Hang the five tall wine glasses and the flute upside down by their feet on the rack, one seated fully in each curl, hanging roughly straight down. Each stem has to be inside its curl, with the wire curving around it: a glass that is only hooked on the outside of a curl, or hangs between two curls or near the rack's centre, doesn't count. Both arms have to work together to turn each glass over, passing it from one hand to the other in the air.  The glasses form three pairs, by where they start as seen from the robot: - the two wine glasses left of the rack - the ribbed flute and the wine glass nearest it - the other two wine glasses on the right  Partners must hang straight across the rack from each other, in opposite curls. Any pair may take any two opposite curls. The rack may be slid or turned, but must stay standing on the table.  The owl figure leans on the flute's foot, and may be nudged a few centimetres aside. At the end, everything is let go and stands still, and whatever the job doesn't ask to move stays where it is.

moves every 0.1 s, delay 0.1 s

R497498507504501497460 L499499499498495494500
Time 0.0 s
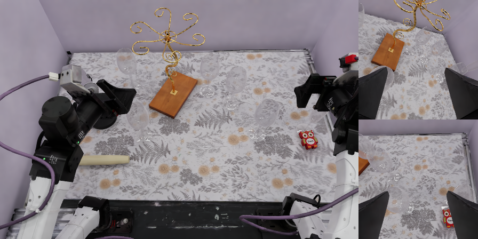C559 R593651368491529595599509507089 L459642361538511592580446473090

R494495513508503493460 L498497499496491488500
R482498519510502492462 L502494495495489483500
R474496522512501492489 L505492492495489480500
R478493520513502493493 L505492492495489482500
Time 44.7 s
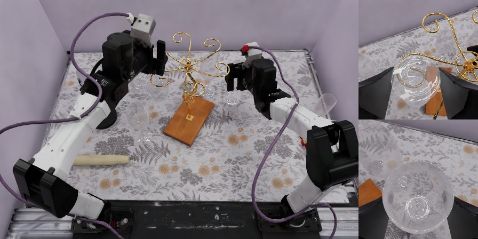C559 R549688412473534590596501529076 L482644398541526587591499458069

R501502501 L500496500
R501502501 L500497500
R501502501
R501503501
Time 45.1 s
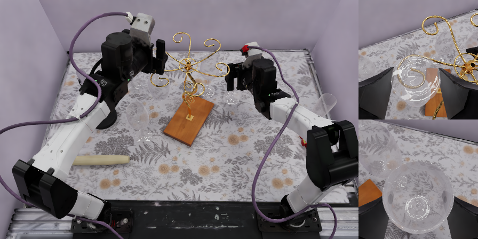C559 R549687413473534590596501529076 L482643397541525588591498458069

R501503501
R501503500
R501504500
R501504500
R501504500
R500504500
R500504500
R500504500
R500503500
R500503500
R500503500
R500501489495502506490 L500500500500500500514
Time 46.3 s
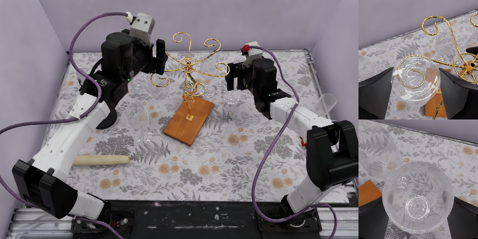C559 R549687413473534590596501528076 L482643397541525588591498458069

R500498479491504512490 L500500500500500500513
R503489467490505517490 L500503499498500501512
R505479457490505520490 L499507498497500501500
R506474456492505520490 L499509498496500502500
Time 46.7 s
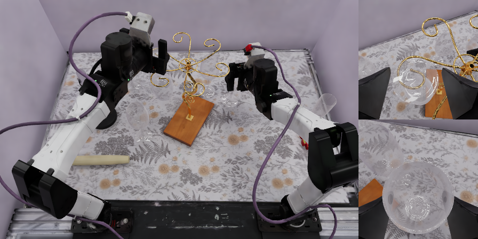C559 R550685408473536589596512524076 L482642398541524588591498458081

R506473456493505520490 L498504495494500502500
R506478457492504520490 L497500493493499501500
R506487456490503519490 L496496492492499501500
R508483452489503522490 L495487490492496496509
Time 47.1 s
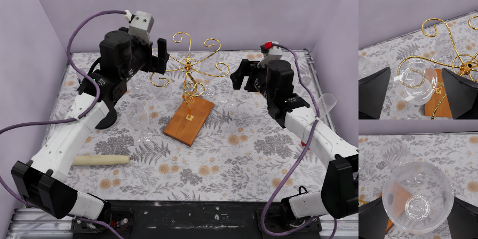C559 R552673399471530591594528520076 L481640397541524588591497458081

R508478448489503525490 L494484488491494492509
R509474445488503528490 L494482486491491486506
R508474444488502529490 L493482485491489481500
R506479448487500528490 L493487483492489479500
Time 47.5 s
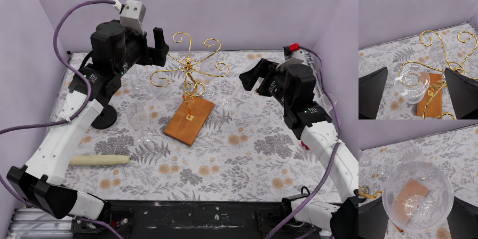C559 R556661387469525592586548516076 L481631394540521589592487462089

R503484452487499527490 L493488482492489479500
R499492461487498523490 L493492485493491482500
R497490463487497523490 L494497486493492482500
R496484462488497524490 L494502487493492482500
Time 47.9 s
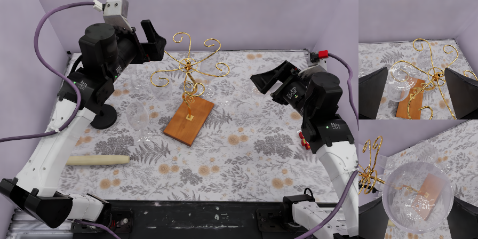C559 R559651374465521591571569511076 L479621388536513592589465470089

R496485467490497521490 L496508490493493485500
R493476465492497523490 L496509489493493484500
R489471464492497525490 L496508489493492481500
R490478471492497520490 L496510493494493485500
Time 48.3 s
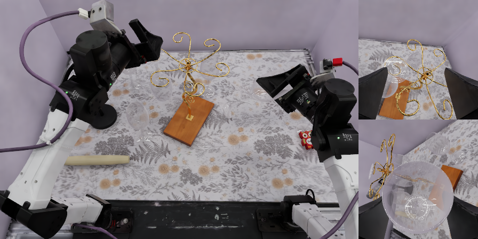C559 R559645366460519590556582507076 L477619383534510594583449476089

R486475472493499522490 L495510489494493483500
R483475475492502524490 L494510487494493482500
R473477476491504527490 L493513483492492479500
R466475477491505528490 L492513480492491478500
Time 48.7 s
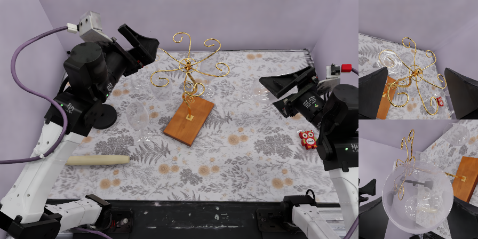C559 R553637358456514589539592505076 L476619376531506595573434481089

R476482485492507522490 L493513488493492483500
R479486494493511520490 L493516489493492484500
R480488500494515519490 L493518490492491485500
R478489501495515518490 L495522491491492486500
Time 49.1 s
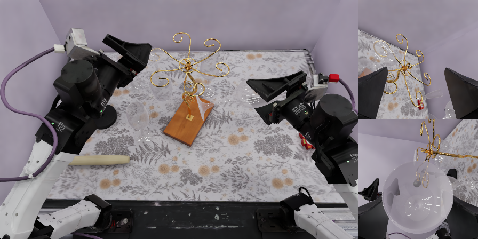C559 R541632352453509588521598501076 L473617369526502596559421486089

R474486506497517520490 L493521486492490485500
R477484515498522521490 L490522484491488483500
R485484516500522519490 L492523488491489487500
R487482513502518516490 L492522485492489485500
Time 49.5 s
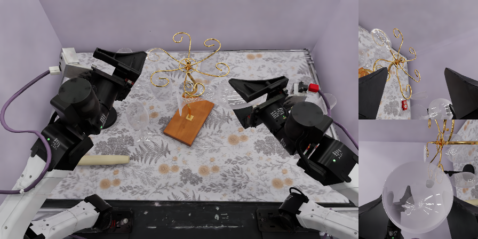C559 R530631351457507590509600496076 L472617362523500597545412489089

R494478510505516513490 L493526484491487484500
R499481505505511509490 L499532479490488482500
R498487499504504505490 L503529475491489480500
R501493499502502502490 L506527478492487479500
